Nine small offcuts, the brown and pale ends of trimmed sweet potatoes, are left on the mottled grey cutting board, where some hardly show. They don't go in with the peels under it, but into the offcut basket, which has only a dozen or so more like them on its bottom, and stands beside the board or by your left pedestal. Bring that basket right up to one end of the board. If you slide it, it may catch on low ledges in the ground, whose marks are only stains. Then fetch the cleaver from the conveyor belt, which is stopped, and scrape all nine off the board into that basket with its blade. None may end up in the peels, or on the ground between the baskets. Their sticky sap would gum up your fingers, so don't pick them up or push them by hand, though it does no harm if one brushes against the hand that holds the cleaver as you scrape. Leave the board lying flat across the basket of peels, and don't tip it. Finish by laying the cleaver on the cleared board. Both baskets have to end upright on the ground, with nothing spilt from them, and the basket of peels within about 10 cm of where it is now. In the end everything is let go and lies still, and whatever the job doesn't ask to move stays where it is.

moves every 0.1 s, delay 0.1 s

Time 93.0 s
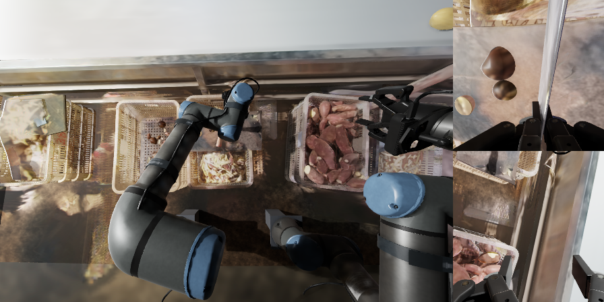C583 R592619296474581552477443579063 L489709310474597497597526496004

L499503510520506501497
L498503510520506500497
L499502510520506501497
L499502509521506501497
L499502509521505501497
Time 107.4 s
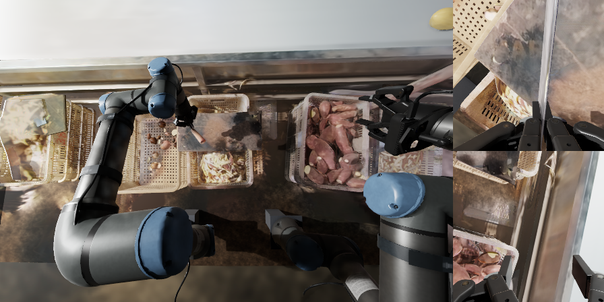C583 R592619296474581552477443579063 L453694304511592462566522572004

L544487506481470501497
L544485505480471503497
L542485505480472503497
L541484504479474504497
L538484504479475505497
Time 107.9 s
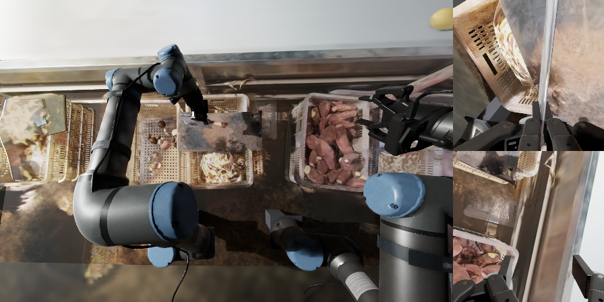C583 R592619296474581552477443579063 L475687306532577444524550583004

L535484504479478506497
L531486504481480506497
L528487504483483506497
L523489504485486506497
L519491503487489505497
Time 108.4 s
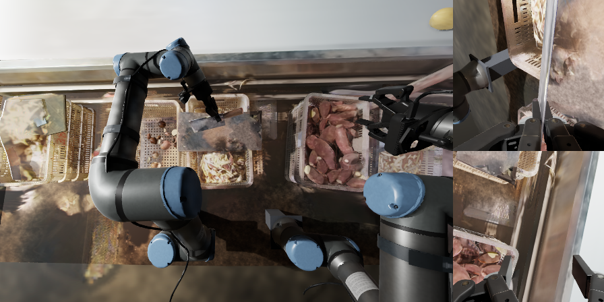C583 R592619296474581552477443579063 L487681307542564436497572570004

L514493502491492503497
L509496501494495502497
L504499501498498501497
hold
hold
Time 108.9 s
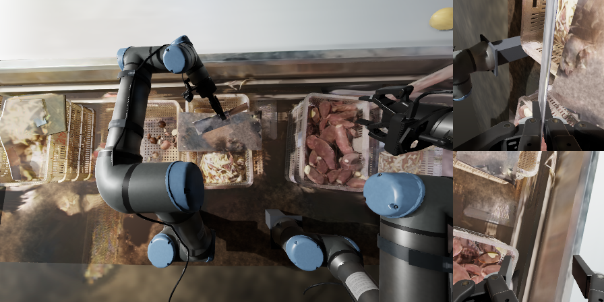C583 R592619296474581552477443579063 L492679308546559434487578561004

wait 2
R495503503
R479512513500498499500
R455526526500495499500
R429540536500492498500
R407549536500491498500
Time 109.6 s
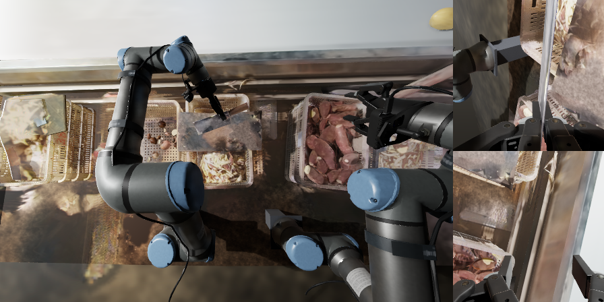C583 R579626303472582551473443577063 L492678308546559434487578561004

R390554530500490498500
R380556519501490499500
R378555507502490499500
R384551494502490499500
R399544485502491500500
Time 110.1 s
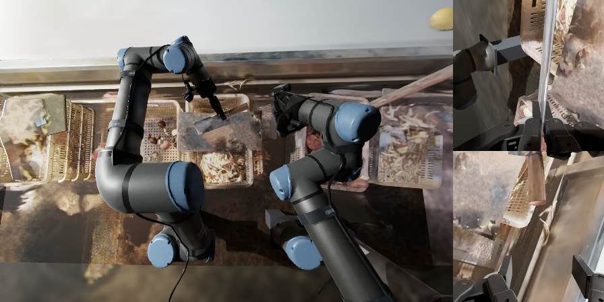C583 R532648312467581548461442572063 L492678308546559434487578561004

R422534482502493500500
R451521486502496501500
R478510493
R496503498
hold
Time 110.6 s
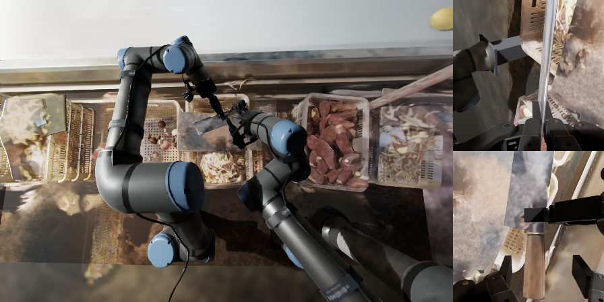C583 R505659307463580547456440567063 L492678308546559434487578561004

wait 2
R494514508499502501500
R485540522499505504500
R482551527499506505500
R490535517499504503500
R497511505
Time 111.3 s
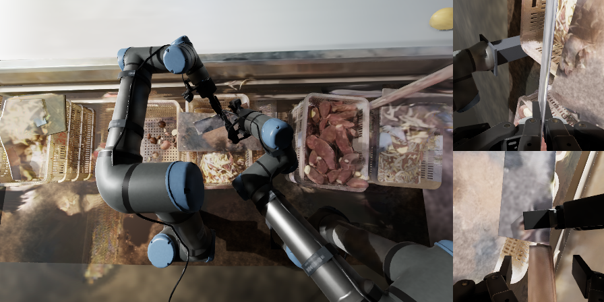C583 R501672314462579549462439570063 L492678308546559434487578561004

hold
hold
hold
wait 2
R500500500500500500460
R500500500500500500460
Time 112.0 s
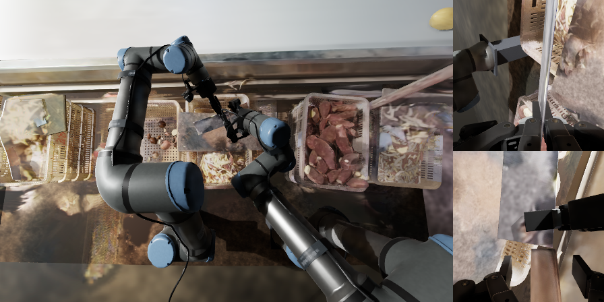C583 R501672314462579548462439570062 L492678308546559434487578561004

R500500500500500500460
R500500500500500500460
R500500500500500500470
R500500500500500500472
R500500500500500500472
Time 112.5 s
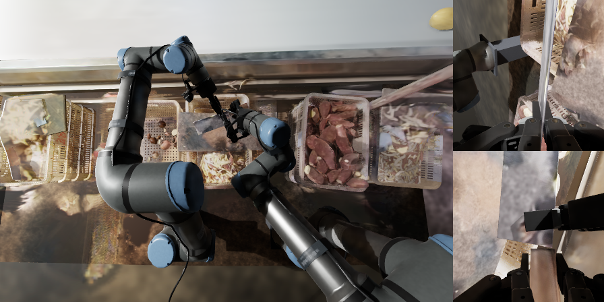C583 R501672314462579548462439570028 L492678308546559434487578561004

R500500500500500500472 L500500500500500500540
L500500500500500500540
L500500500500500500540
L500500500500500500529
L500500500500500500517
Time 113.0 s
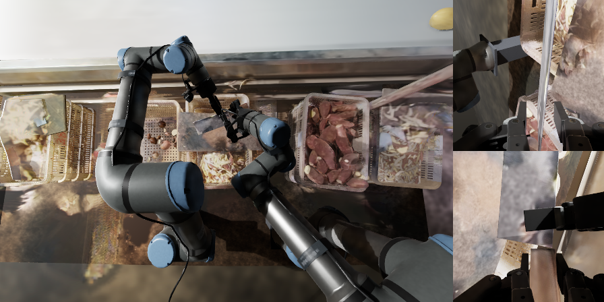C583 R501672314462579548462439570028 L492678308546559434487578561042

L500500500500500500505
hold
hold
L483496505
L440485513
L386472519
